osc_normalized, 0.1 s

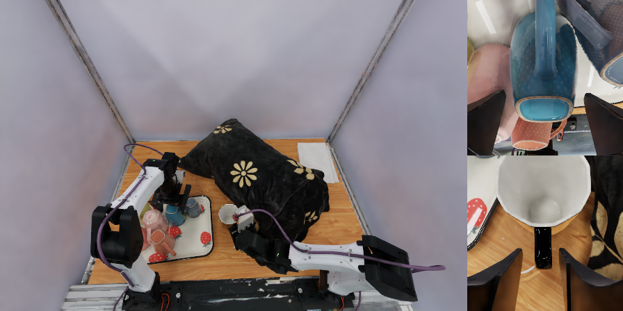R 193 1 91, 73 44 -52, 51 -86 -1, 38. L 285 263 97, -1 0 -100, -13 -99 0, 85. Camera -66 33 891, 62 -3 -79, -4 -100 1

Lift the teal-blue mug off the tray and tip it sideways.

[0.000, 0.000, 0.000, -0.003, -0.003, -0.002, 0.05, -0.003, 0.000, -0.001, 0.000, 0.000, 0.000, -0.03]
